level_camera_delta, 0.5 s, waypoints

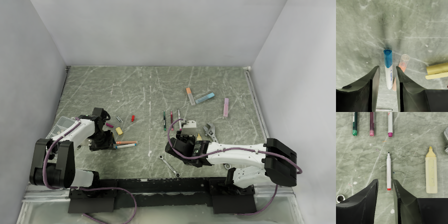R 100 869 372, -4 59 80, 100 0 5, 23. L -236 935 373, 0 100 0, -17 0 99, 24. Camera 968, 3 85 52, 100 -3 0

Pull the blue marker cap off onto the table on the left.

R500500500500500500501 L499523496500498500499
